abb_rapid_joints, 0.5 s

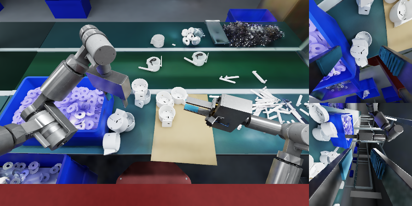R joints 108 -108 105 108 65 -93 28, 320 -118 325, 34 94 -4, -1 4 100, 36. L joints -133 -104 135 -82 -25 120 -31, 400 157 223, 0 -1 -100, -42 -91 1, 74. Torso joints 173. Base. Head 0 58. Camera 59 1 749, 53 0 -85, 0 -100 1
T_ROB_R: MoveAbsJ [108.2,-107.7,105.0,107.8,64.6,-92.8,28.1], vmax, fine, tool0;
T_ROB_R: g_MoveTo 35.6;
T_ROB_L: MoveAbsJ [-133.1,-103.7,135.1,-82.2,-25.2,119.6,-31.3], vmax, fine, tool0;
T_ROB_L: g_MoveTo 74.0;
Set_torso [173.3];
Set_base [0.0,0.0,0.0];
Set_head [0.0,57.9];

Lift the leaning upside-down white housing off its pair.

T_ROB_R: MoveAbsJ [108.0,-107.7,105.0,107.6,64.6,-92.8,27.9], vmax, fine, tool0;
T_ROB_R: g_MoveTo 35.7;
T_ROB_L: MoveAbsJ [-133.0,-103.7,135.1,-82.2,-25.1,119.6,-31.3], vmax, fine, tool0;
Set_torso [168.6];
Set_base [0.0,-0.2,0.0];
Set_head [0.0,57.8];
